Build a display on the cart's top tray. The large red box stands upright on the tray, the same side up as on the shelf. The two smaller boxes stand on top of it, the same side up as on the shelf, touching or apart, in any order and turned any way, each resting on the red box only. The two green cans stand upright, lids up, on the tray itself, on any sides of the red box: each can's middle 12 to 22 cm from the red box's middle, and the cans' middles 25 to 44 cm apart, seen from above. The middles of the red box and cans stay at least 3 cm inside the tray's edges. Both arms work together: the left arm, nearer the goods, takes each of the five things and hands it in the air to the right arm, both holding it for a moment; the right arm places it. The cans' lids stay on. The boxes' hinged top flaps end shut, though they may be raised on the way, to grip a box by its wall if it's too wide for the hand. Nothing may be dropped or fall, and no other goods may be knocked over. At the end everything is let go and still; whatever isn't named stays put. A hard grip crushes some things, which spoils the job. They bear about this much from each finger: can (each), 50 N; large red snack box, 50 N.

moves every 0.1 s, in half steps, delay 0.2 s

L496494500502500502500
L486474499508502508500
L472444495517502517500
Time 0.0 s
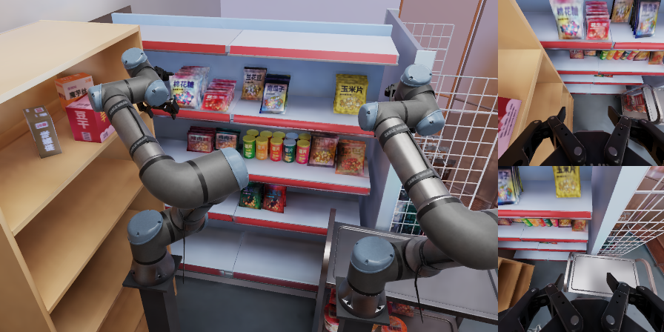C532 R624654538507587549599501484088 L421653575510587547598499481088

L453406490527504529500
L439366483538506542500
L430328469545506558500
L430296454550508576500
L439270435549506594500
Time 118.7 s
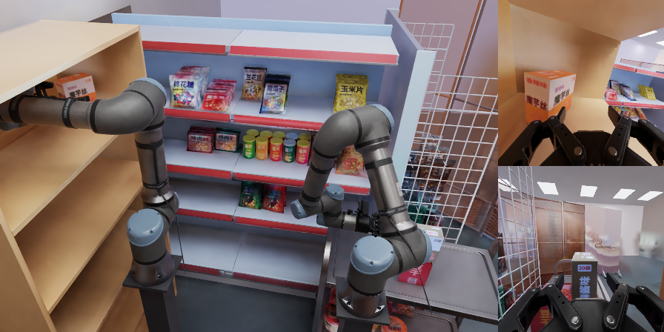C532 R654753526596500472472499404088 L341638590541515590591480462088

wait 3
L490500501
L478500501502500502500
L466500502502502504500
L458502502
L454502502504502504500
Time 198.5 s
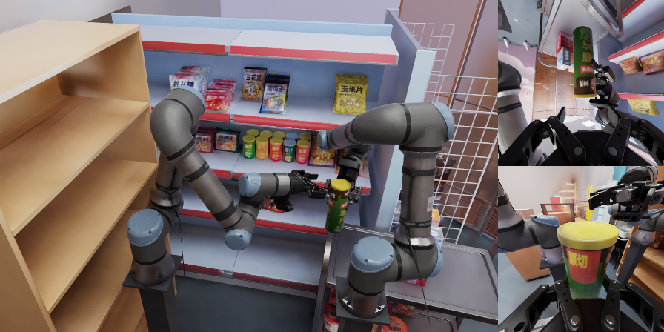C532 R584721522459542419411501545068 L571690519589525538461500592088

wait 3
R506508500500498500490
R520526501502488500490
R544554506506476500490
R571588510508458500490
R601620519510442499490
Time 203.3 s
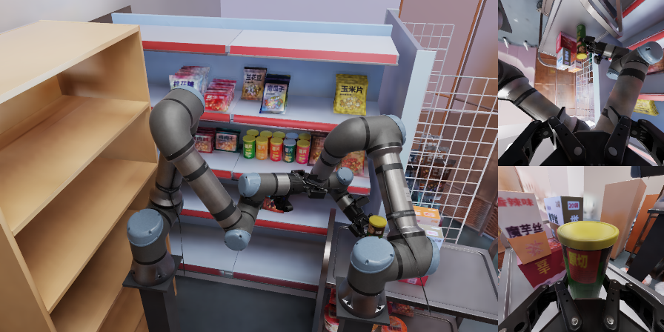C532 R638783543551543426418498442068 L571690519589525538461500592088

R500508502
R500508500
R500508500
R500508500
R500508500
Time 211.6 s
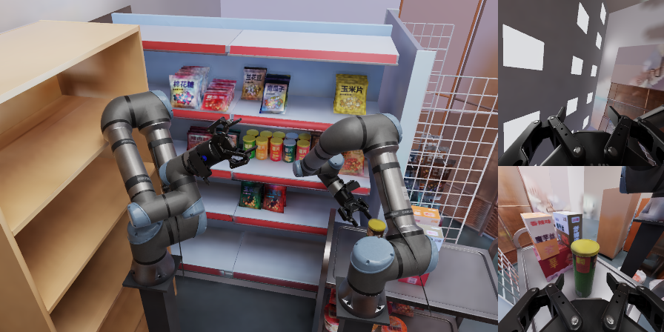C532 R629771556551543426418499442087 L498614484576437483553574460088

L365442677367610437500
L384478706363610437500
L412508709371602442500
L443526675396578455500
L468528624428552470500
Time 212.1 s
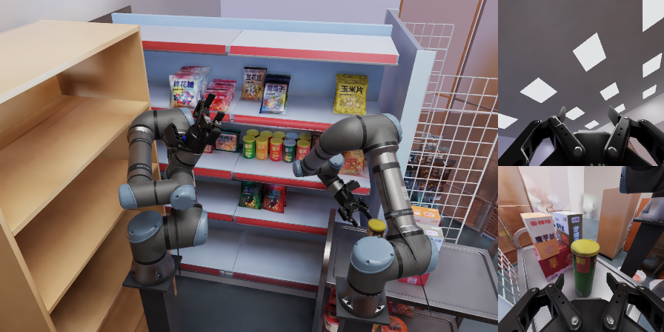C532 R629771556551543426418499442087 L477602507544410503526509404088

L484522575457530482500
L492512540477516489500
L495506520490508495500
L497502510494502496500
L496500506
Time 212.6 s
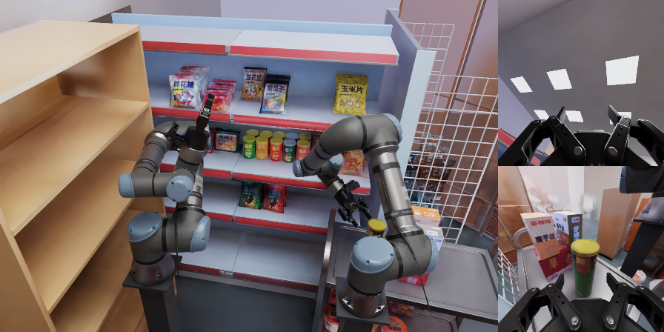C532 R629771556551544426418499442087 L473605521536409521503478402088

L498500504
hold
hold
hold
hold
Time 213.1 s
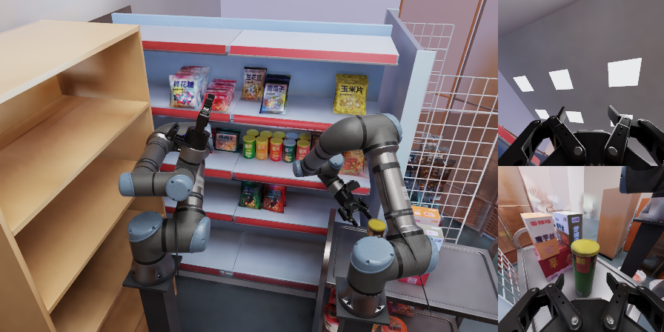C532 R629771556551544426418499442087 L473606522535409523502476403088

hold
L496498504500502498500
L487498519496504494500
L470496542489510485500
L448498573483514473500
L425504604474520461500
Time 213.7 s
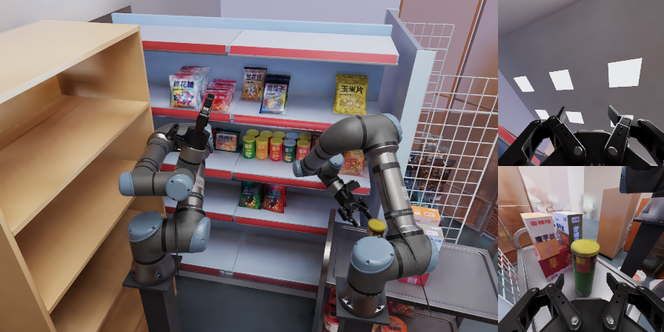C532 R629771556551544426418499442087 L472605523534409524501475403088

L405516637467524448500
L386534664461528438500
L371558689458528426500
L358590709456530418500
L388580664467522434500
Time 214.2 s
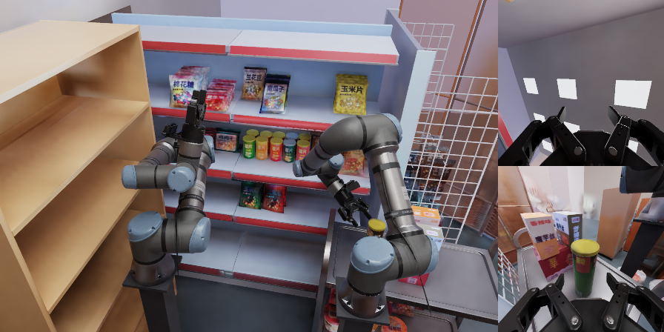C532 R629771556551544426418499442087 L459607542514408536483462409088

L382610670466520428500
L379642674466518422500
L403622637473514437500
L393660646472512429500
L387698644472508423500
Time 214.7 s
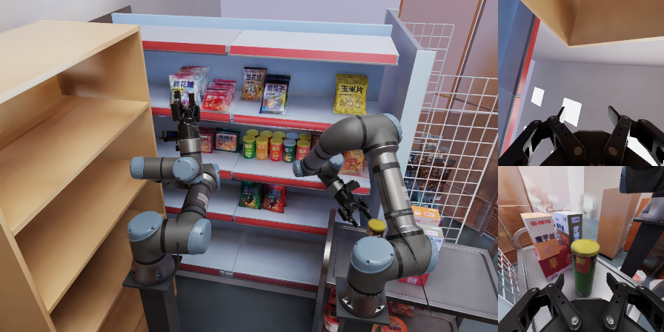C532 R629771556551544426418499442087 L441623569485417553457457421088

L410666613479504437500
L402706611478500429500
L399740599480496425500
L422698572485496439500
L417732560485490435500
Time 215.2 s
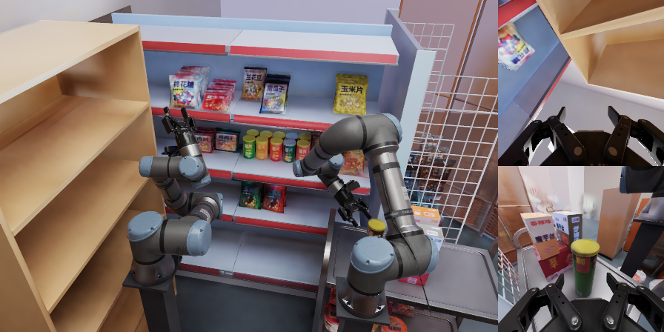C532 R629771556551544426418499442087 L426649588460434564441466427088

L418754542487486433500
L435706527489488446500
L432730511491482444500
L435740491493478446500
L435754473493474446500
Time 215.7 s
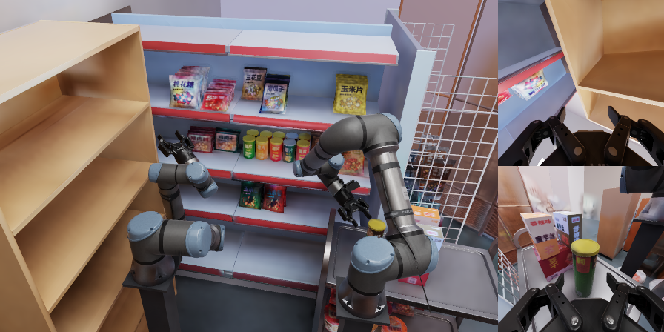C532 R629771556551544426418499442087 L414684596438457565436481426088

L451702472496478458500
L454694458498478460500
L459678450498478466500
L463666444498478468500
L469646445501478474500
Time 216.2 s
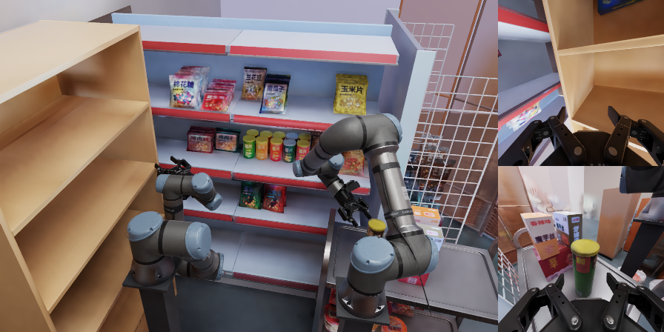C532 R629771556551544426418499442087 L406716593422475558442493419088

L478610455501482480500
L486572469501488488500
L491540480502494494500
L495520490
L498510496
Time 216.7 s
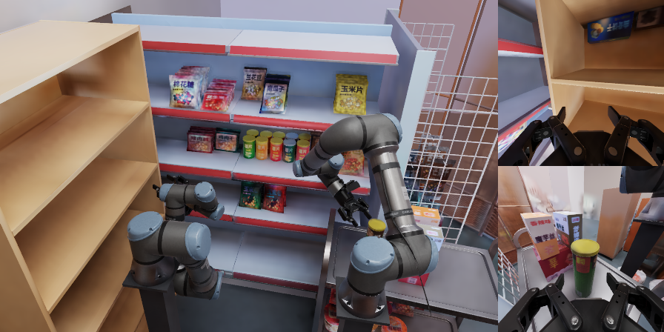C532 R629771556551544426418499442087 L402734586415484551449499414088

L498504498
hold
hold
hold
hold
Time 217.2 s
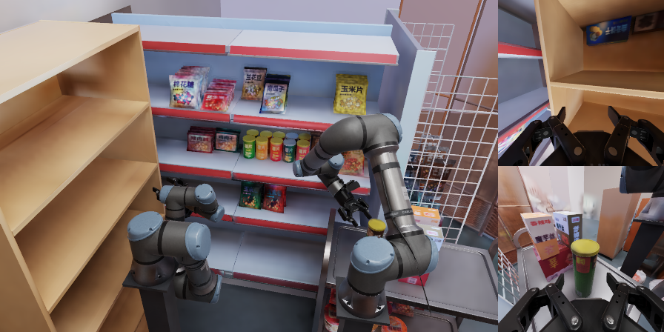C532 R629771556551544426418499442087 L402735586415485550449499414088

hold
L495508510498498498500
L474534533496490494500
L441574567492482490500
L401622597487470485500
L362670613485460481500
L381646592487466485500
L356672583487460483500
